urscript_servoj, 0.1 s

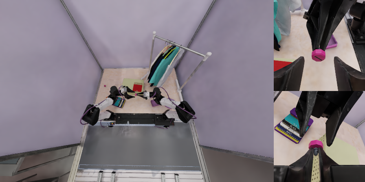R joints 38 71 26 44 -53 -32, 196 0 209, -1 100 0, 86 1 51, 10. L joints -25 68 25 46 65 0, 199 43 214, -1 -100 2, -100 0 -5, 52. Camera -164 -15 962, 47 3 -88, 1 -100 -3
servoj([0.6573, 1.2459, 0.4538, 0.7755, -0.9208, -0.5569]) # right
rq_move(226) # right
servoj([-0.4371, 1.1909, 0.4416, 0.7972, 1.1396, 0.0059]) # left
rq_move(111) # left

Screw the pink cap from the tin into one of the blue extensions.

rq_move(255) # right
servoj([-0.4735, 1.2046, 0.4173, 0.8344, 1.0683, 0.0282]) # left
rq_move(110) # left
